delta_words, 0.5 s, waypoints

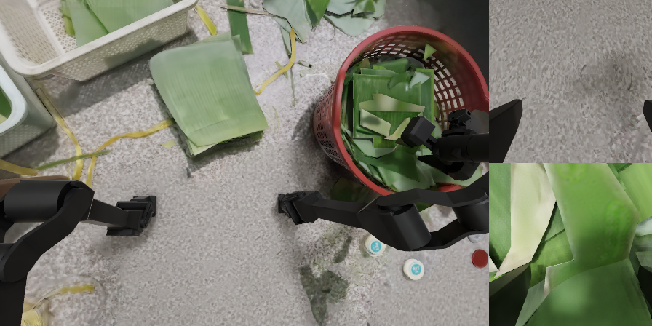R 508 479 44, 2 100 6, 83 2 -56, 77. L -243 376 -470, -2 64 -77, -100 0 2, 86. Camera 673, 12 99 2, 99 -12 0

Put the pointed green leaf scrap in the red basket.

R up 23 tipaway 2 tipright 3 open 1 L right 0
